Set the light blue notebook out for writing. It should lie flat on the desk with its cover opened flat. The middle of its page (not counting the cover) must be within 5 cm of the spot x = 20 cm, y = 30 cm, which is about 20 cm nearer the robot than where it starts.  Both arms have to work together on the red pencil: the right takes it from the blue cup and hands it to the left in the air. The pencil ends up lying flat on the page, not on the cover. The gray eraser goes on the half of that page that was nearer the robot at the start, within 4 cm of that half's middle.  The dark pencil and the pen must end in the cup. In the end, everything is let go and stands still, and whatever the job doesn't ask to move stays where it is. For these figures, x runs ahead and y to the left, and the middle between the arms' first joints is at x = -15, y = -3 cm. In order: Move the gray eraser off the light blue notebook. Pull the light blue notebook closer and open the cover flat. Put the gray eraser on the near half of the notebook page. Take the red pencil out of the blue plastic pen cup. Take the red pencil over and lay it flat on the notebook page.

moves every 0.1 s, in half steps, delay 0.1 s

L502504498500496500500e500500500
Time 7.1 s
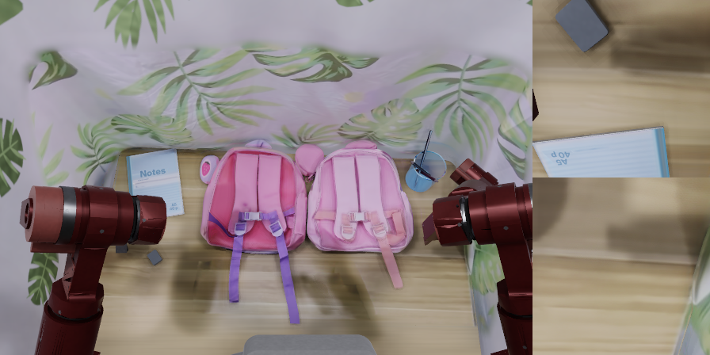C567 R610787331502600501600498503093e563640297 L408786331503600500400503498092e450638296

L513514487498482500500e500502502
L522526484498466500500e500502504
L530534479498456502500e499504506
L533536473498450502500e497502506
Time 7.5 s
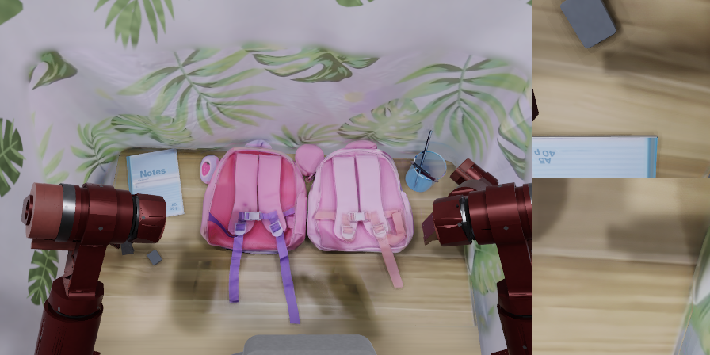C567 R610787331502600501600498503093e563640297 L410791330501600501403501474092e450639297

L531534469498450502500e497504506
L527530468498452502500e497504506
L523524472498462500500e497504506
L516514479498478500500e500502502
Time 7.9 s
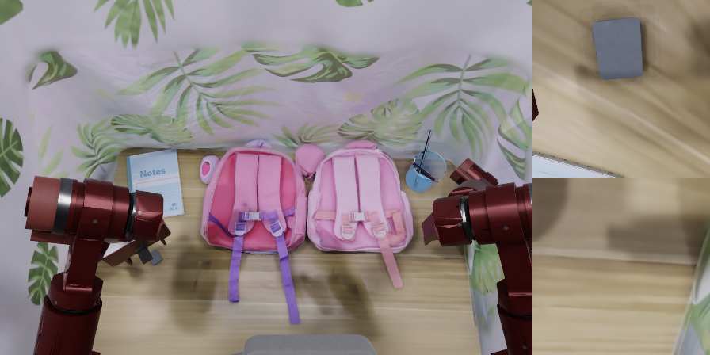C567 R610787331502600501600498503093e563640297 L415797325500600502419501442092e449640298

L509506489498494500500e502500500
L507502493
L507500493
L507500493
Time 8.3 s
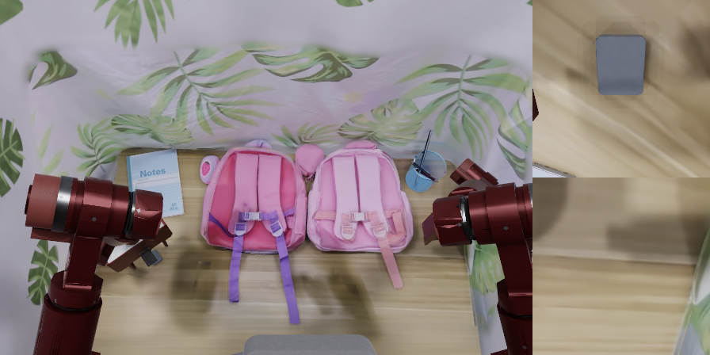C567 R610787331502600501600498503093e563640297 L416798324499600501421500439092e449640299

L505502492
L503502494
hold
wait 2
L500508500500500500485
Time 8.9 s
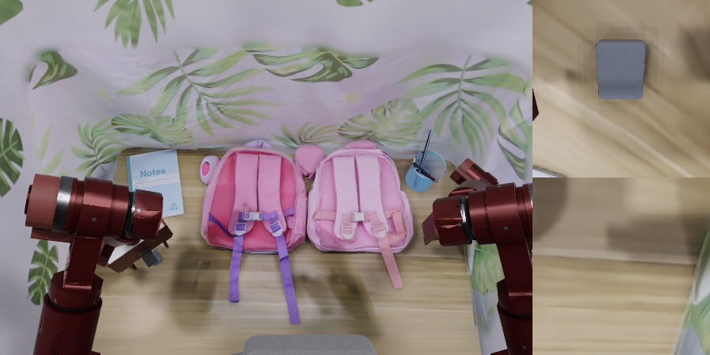C567 R610787331502600501600498503093e563640297 L416798324499600501421500439092e448640299

L500518498500500500485
L502520498500500500481e448496523
L502520500500500500484e436492524
L502512500500498500494
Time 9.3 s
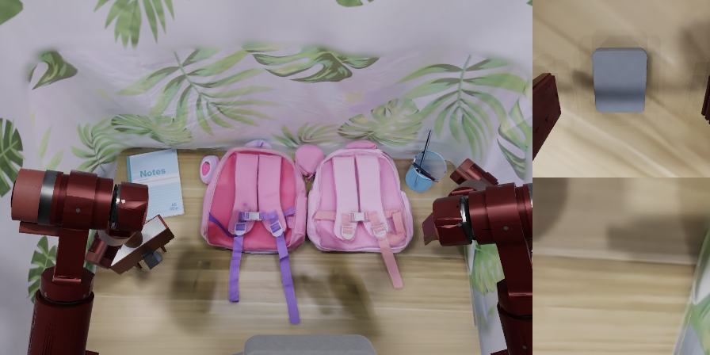C567 R610787331502600501600498503093e563640297 L416801323499600501421500439067e443640302

L500512498500500500483
L500514500500500500484e458502516
L500512500498500500494e457500514
L500510500500500498491
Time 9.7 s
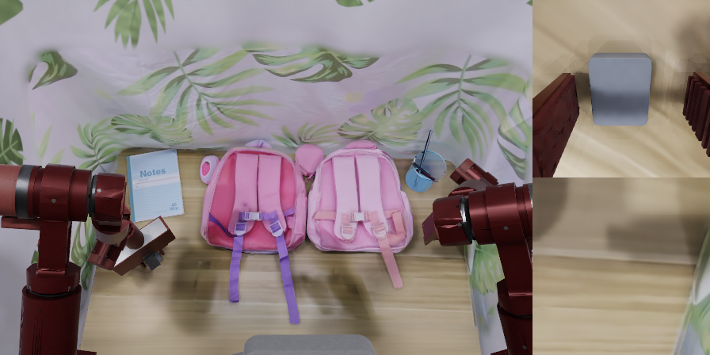C567 R610787331502600501600498503093e563640297 L416804323499600500421500439050e435640305

L500510498500500500492
L500508498500498500478e495506506
L500504500500500500479
L500500500500500500493
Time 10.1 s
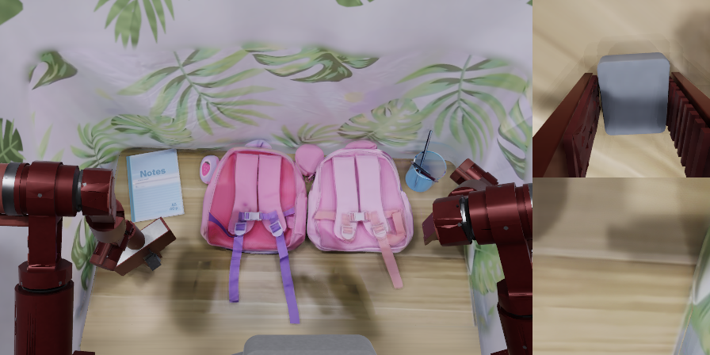C567 R610787331502600501600498503093e563640297 L417806323500600501421500439028e432641306

L500498500500500500495e488498501
L500488500500500500495
L500478500500500500495
L500474502500500500505
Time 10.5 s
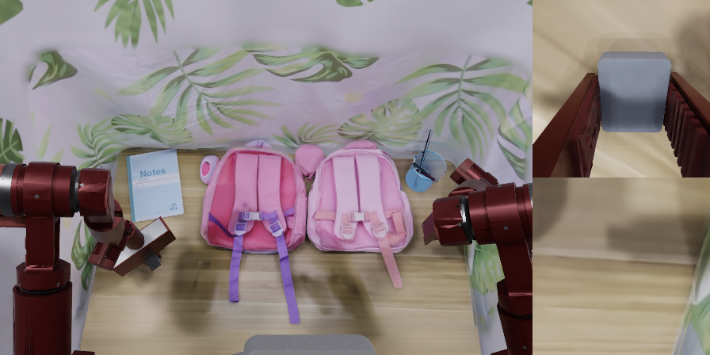C567 R610787331502600501600498503093e563640297 L417805323500600500421500439027e432640306

L500474502
L500484500e497486488
L498494500e486492497
hold
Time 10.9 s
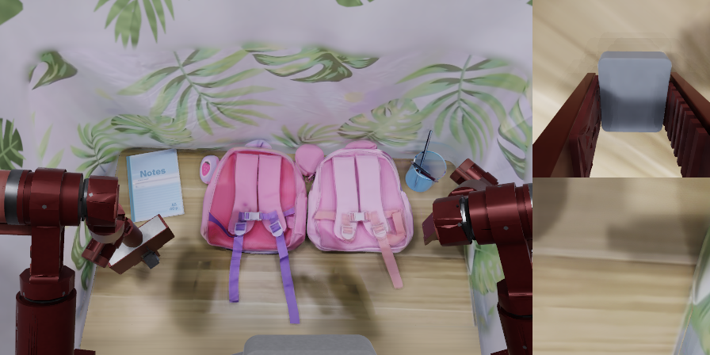C567 R610787331502600501600498503093e563640297 L416800323500600500421500439027e435637302

hold
hold
L512502499500506500500e504500498
L544502498498518500500e516500495
L581504493496534500500e531498489
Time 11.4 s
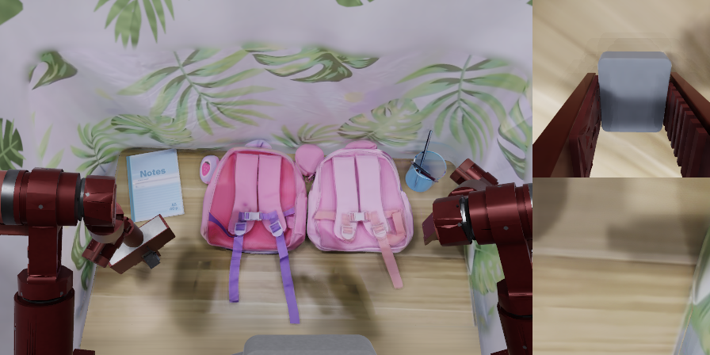C567 R610787331502600501600498503093e563640297 L420801323500600500417499444027e437637301

L608506487498548500500e544498484
L622504481500554500500e550498480
L625502475500556500500e548498478
L617502474502552500500e544500480
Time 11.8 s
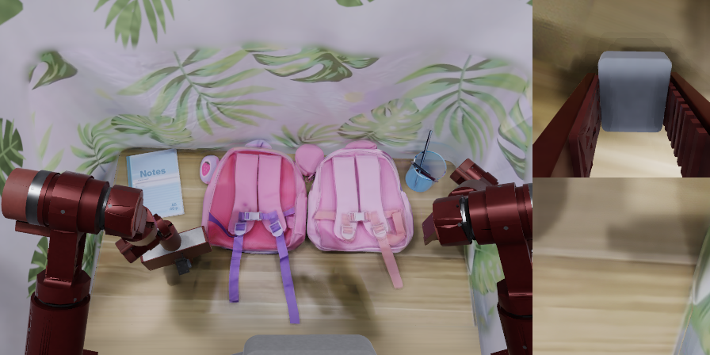C567 R610787331502600501600498503093e563640297 L446802319500600499402499479027e445637298

L590502478502540500500e534502483
L556502483502526498500e521500490
L521500494502510498500e508500497
hold
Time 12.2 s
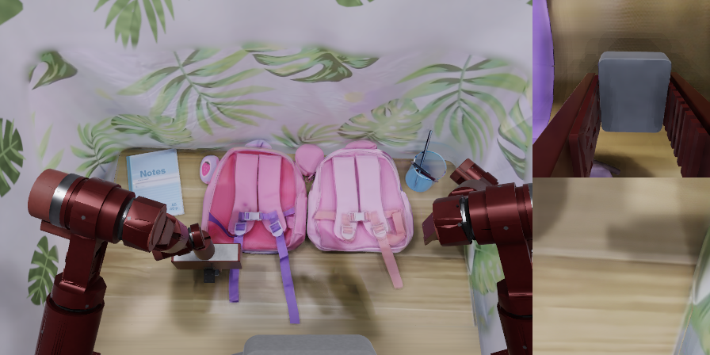C567 R610787331502600501600498503093e563640297 L459802316500600500400500500027e451637295

hold
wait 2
L500512500
L500524500
L500516498
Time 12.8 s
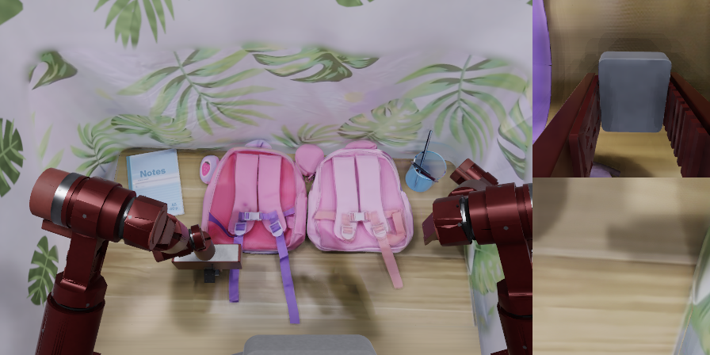C567 R610787331502600501600498503093e563640297 L459804316500600501400500499027e451638297

L500510498
L500510500
L500506500498500500514
L500500500500500500514
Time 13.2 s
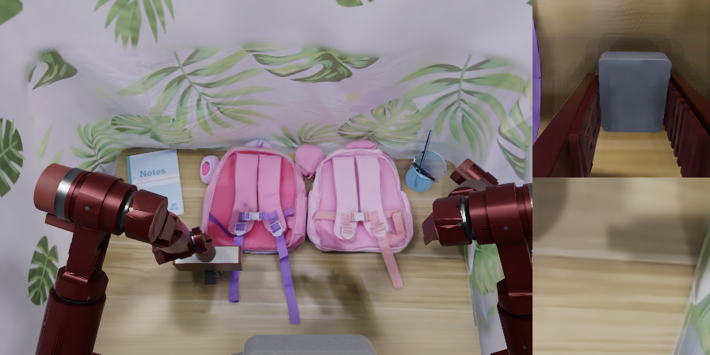C567 R610787331502600501600498503093e563640297 L459806316500600501400500499036e450639298

L500488500500500500508
L500478500
L490478499e479480492
L480482500e464484503
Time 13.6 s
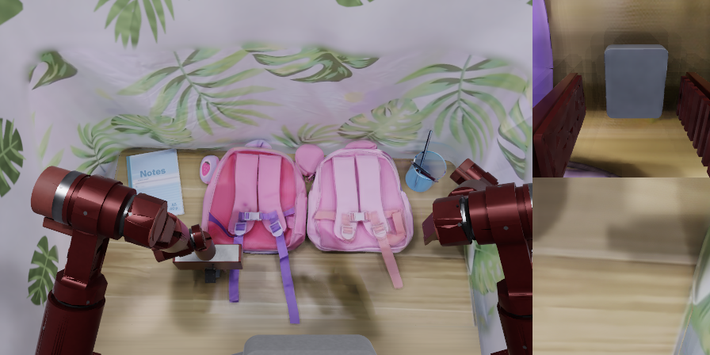C567 R610787331502600501600498503093e563640297 L459803316500600500400500499044e449637297

L478484500500502500495
L478486500500500500495
L476486498500500500495
L476484498
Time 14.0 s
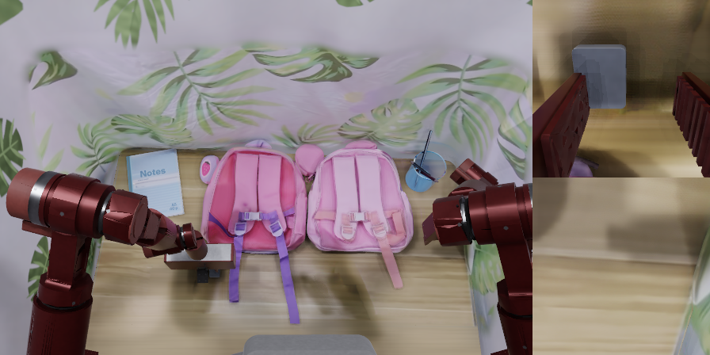C567 R610787331502600501600498503093e563640297 L454800315500600500400500499038e444634296

L478486498500500500495
L478486500
L476484500e466486497
L476484498e464486497
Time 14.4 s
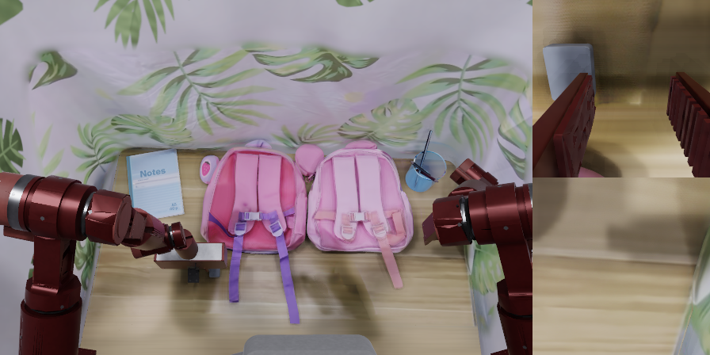C567 R610787331502600501600498503093e563640297 L449796315500600500400500499034e439631295

L478486498502500500494
L478486500502500500494
L488492501
hold
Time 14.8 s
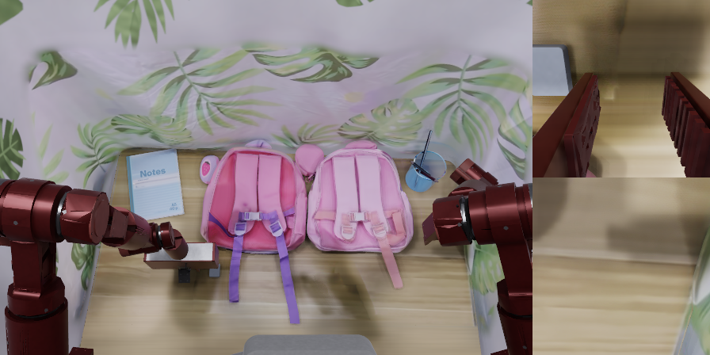C567 R610787331502600501600498503093e563640297 L445794315500600501400500499030e434629294

hold
hold
L497500506498498500500e500502502
L494506522498496502500e503508508
L490512543498492502500e508518519
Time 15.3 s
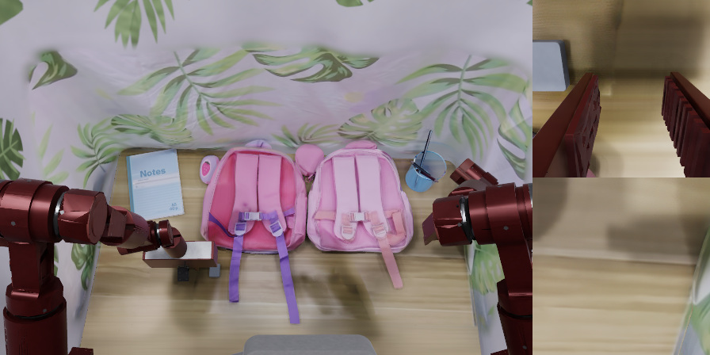C567 R610787331502600501600498503093e563640297 L444794317500600500400500498029e435630295

L484516563496490504500e512528527
L479520574495488506500e515536533
L474520586493486507500e517544540
L470520594493486509500e518552542
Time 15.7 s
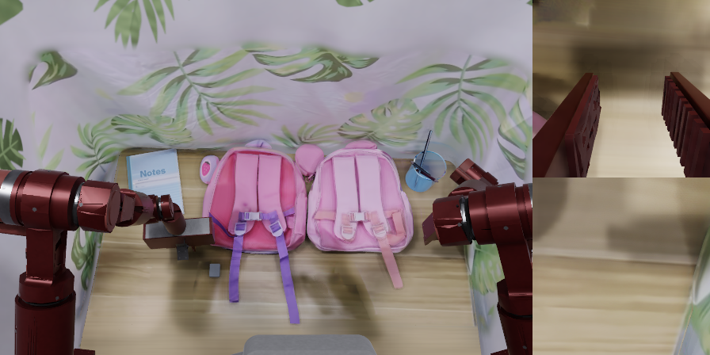C567 R610787331502600501600498503093e563640297 L440798333496600496401496488029e437637302

L467520599493486511500e520558544
L465516599493484515500e520564542
L467510596494486518500e523564540
L472504594496488518500e521566536
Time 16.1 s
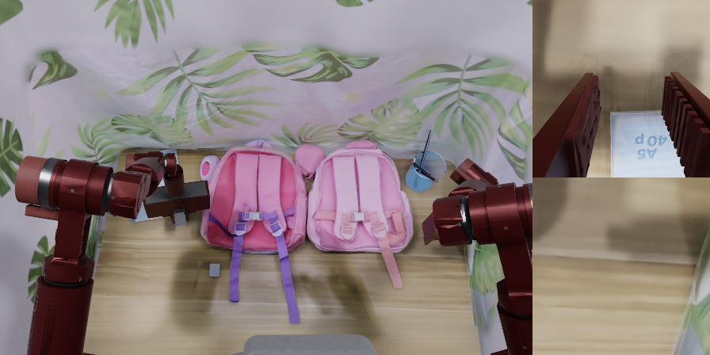C567 R610787331502600501600498503093e563640297 L432800355486599491404484477029e441650310

L477502582494486520500e521568534
L483498575496488522500e519568530
L488496565498490520500e518564524
L495494556498492518500e516558520
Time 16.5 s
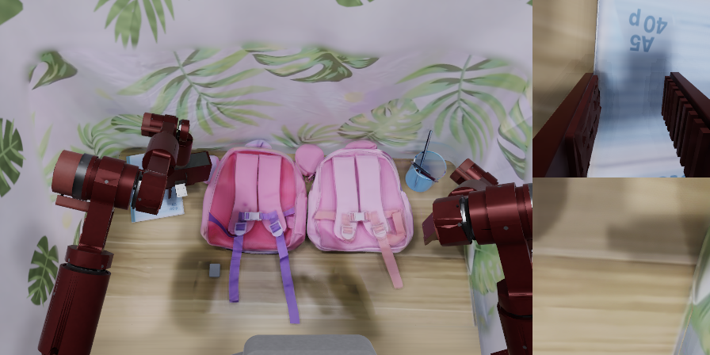C567 R610787331502600501600498503093e563640297 L428799372473595486410470468029e445663316

L500492544499492516500e515550515
L503490536501494514500e511540511
L502494522501496510500e509528507
L503498512e506516503
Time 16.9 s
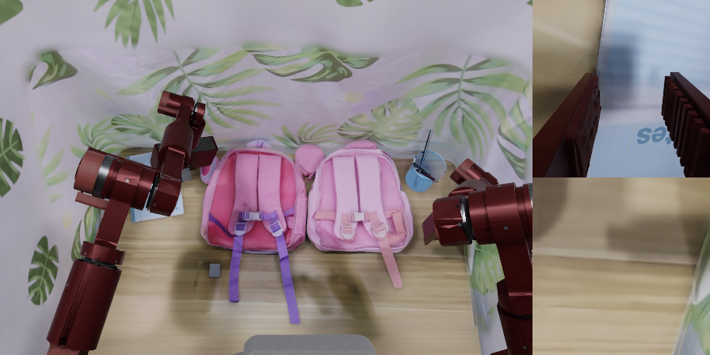C567 R610787331502600501600498503093e563640297 L428798379464592485415461464029e448671319

L502500504e502508502
hold
hold
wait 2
L500506502500514502511
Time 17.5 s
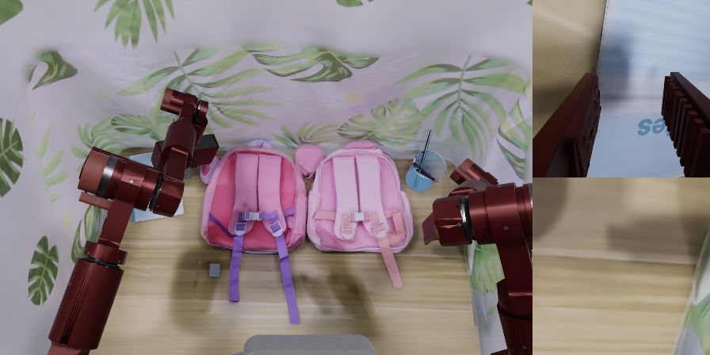C567 R610787331502600501600498503093e563640297 L428797380463592485416460464029e449673319

L500510504500528502511
L500508502500520500500
L498506504500518500500e486486503
L498508504500522500500e484484503
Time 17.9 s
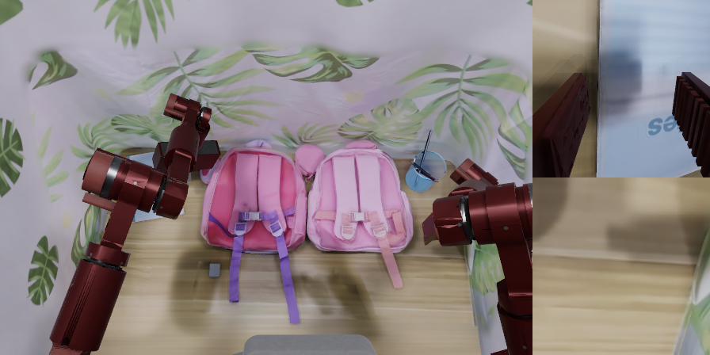C567 R610787331502600501600498503093e563640297 L429800381460591491411459479040e450671318

L502510504500522498500
L500506502500514500500
L498504502500512500500
L498506502500516500500e488490503
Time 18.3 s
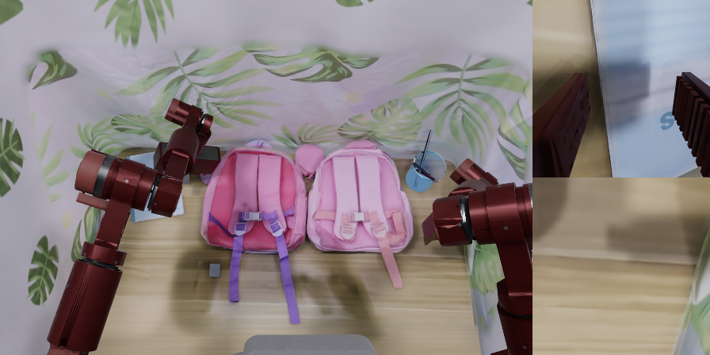C567 R610787331502600501600498503093e563640297 L428801381460591496409460491040e448669318

L500506502500516500500e484488503
L500506502500514500500
L498504502500512500500
L500504500
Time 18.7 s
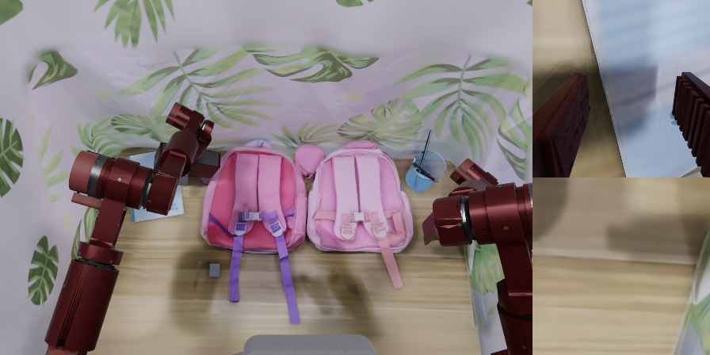C567 R610787331502600501600498503093e563640297 L428802382459591501409459501040e447668318

hold
L500504500e485500507
L500506500e483502509
L502504498
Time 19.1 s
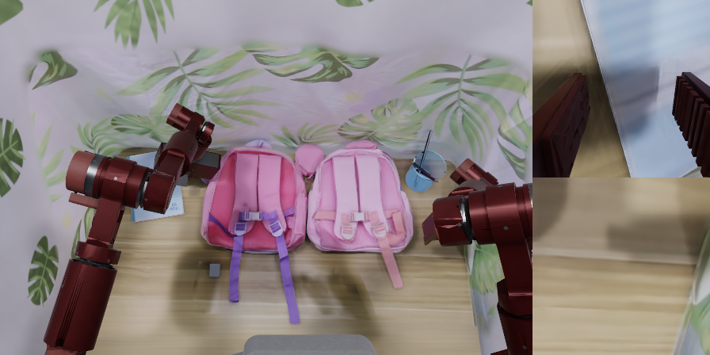C567 R610787331502600501600498503093e563640297 L428803382459591501409459502040e446667318

L500502500
L500504500
hold
L500504500
L500504500e485502507
L500504500e485502507
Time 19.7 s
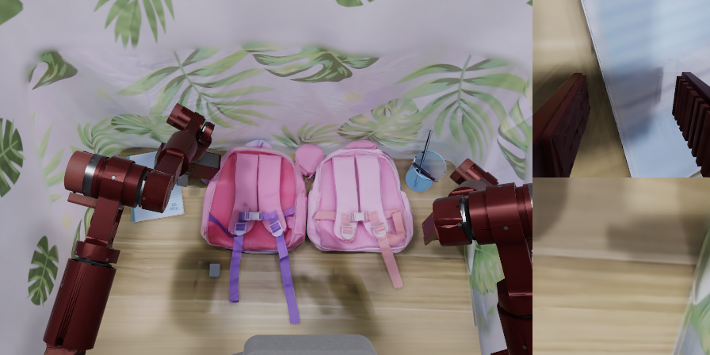C567 R610787331502600501600498503093e563640297 L428803382459591501409459502040e445668319

L500506500
L500506500
L500504500
L500504502
L502506500
L502504500
L500504500
L500504500
L500504502
L500504502
L500504500
L500504500
L502504500
L502504500
L500500500
L498496500
L492496499
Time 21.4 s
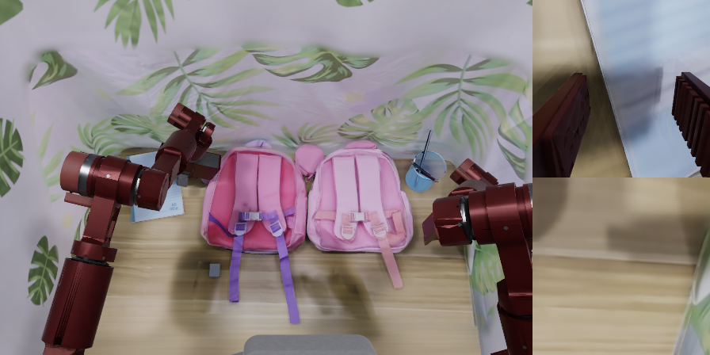C567 R610787331502600501600498503093e563640297 L428803382459591501409459502040e443668320

L488500497
L486500497
L484500497
L480492496
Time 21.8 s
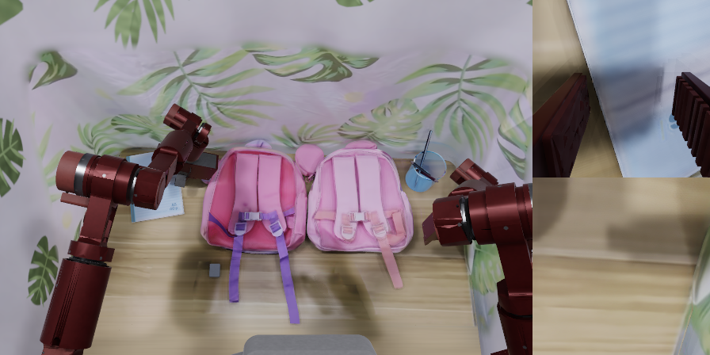C567 R610787331502600501600498503093e563640297 L426803382460592502408460501040e442666319

L480482496
L480482496
L480480498e476480498
L480482496e476480498
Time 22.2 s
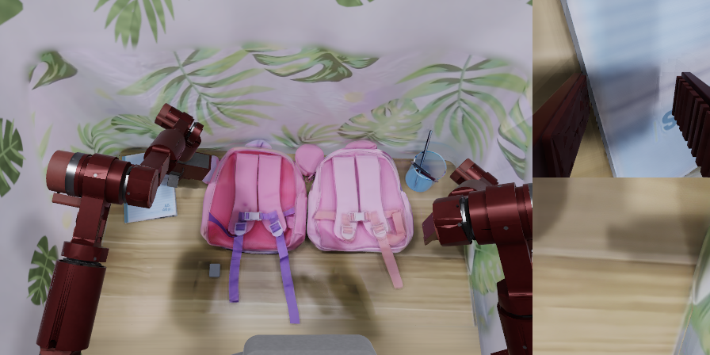C567 R610787331502600501600498503093e563640297 L421800380459591501409459502040e440663319

L478482496
L478482496
L480482498
L480482498
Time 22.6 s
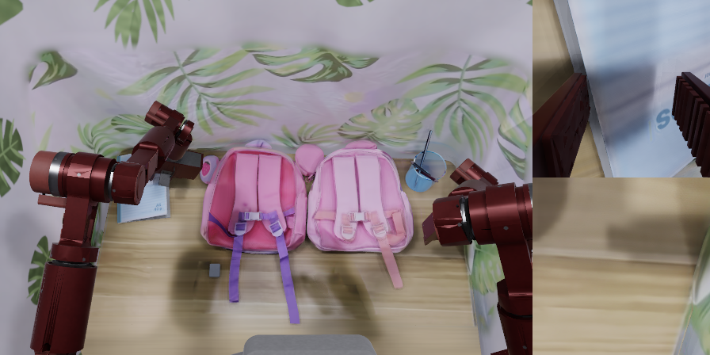C567 R610787331502600501600498503093e563640297 L416796379459591501409459501040e435659318

L478482496
L478482496
L478484496
L478484496
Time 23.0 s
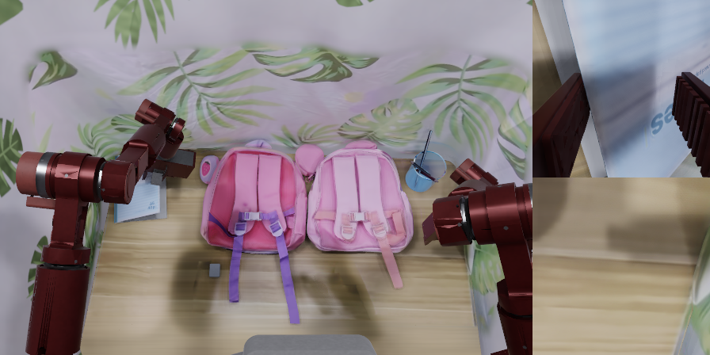C567 R610787331502600501600498503093e563640297 L412793378460591501409460501040e432655317

L478484496
L480482496
L482480496
L482478498
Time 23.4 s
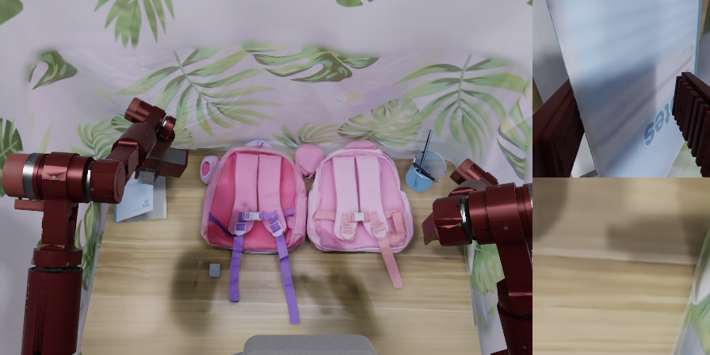C567 R610787331502600501600498503093e563640297 L408789377460592501409460502040e430652315

L480480498
L480482496
L480482496
L480484496500500500494
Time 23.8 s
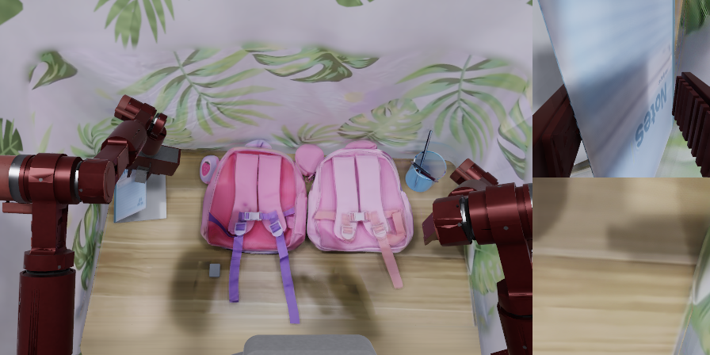C567 R610787331502600501600498503093e563640297 L404785377460592501409460502040e427649314

L482486496500500500494
L484488495500500500490
L484488495500500500492
L486486497500500500490
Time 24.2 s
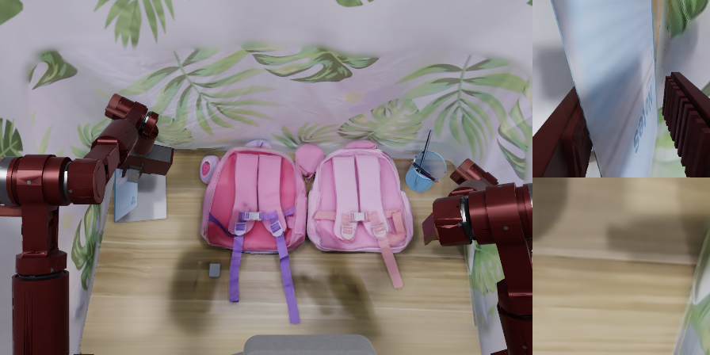C567 R610787331502600501600498503093e563640297 L400782376460591501409460502029e425646312

L488484497500500500492
L488484497500500500490
L486484497500500500492
L484486497500500500492
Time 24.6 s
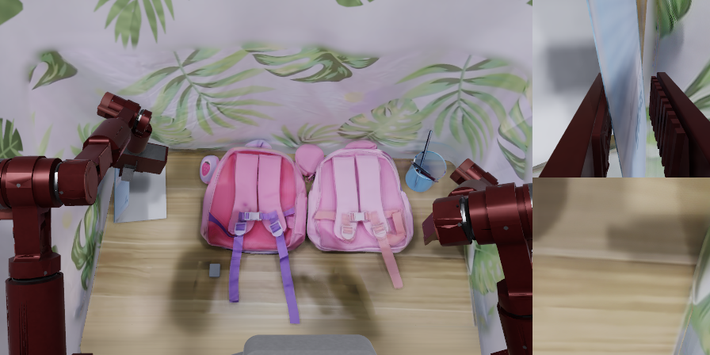C567 R610787331502600501600498503093e563640297 L398779375460592501408460501016e423644311

L484488497500500500493
L488490497500500500494e503492492
L492494497500500500495e507494495
L492496497
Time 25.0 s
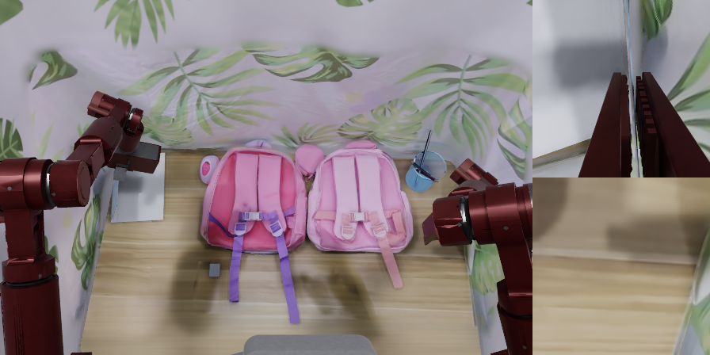C567 R610787331502600501600498503093e563640297 L393777374459591501409459502002e422642309

L494496497
L494496497
hold
hold
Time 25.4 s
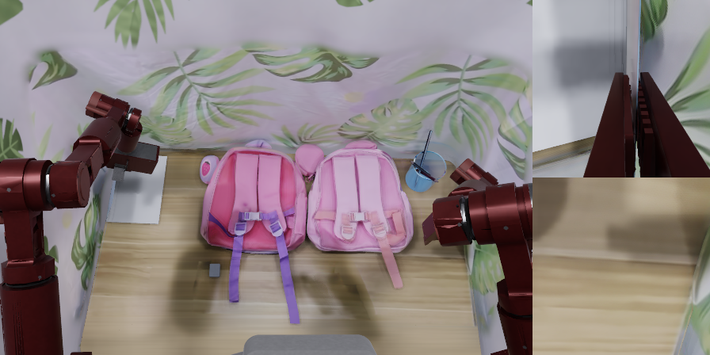C567 R610787331502600501600498503093e563640297 L393776374460591501409460502002e422641309

L500496500
L500492500
L500486500
L500482500
